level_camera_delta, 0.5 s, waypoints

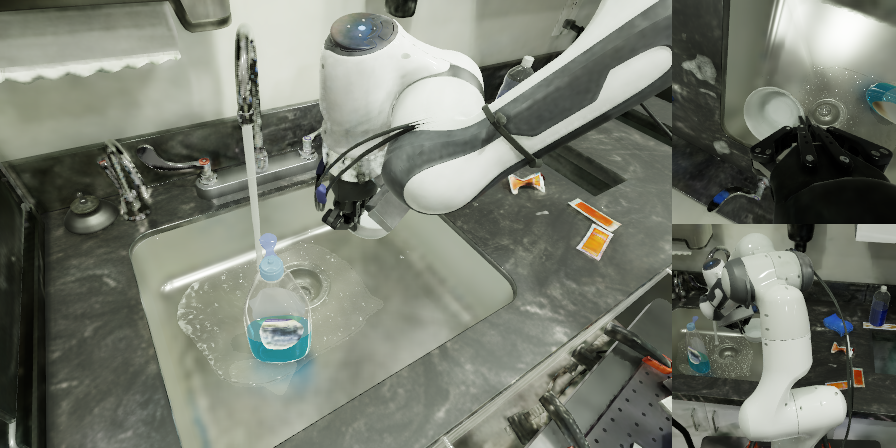R 66 449 451, 10 97 23, -61 24 -75, 6. Camera 467, 6 71 70, 100 -8 0

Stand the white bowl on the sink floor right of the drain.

R480609508502498499494
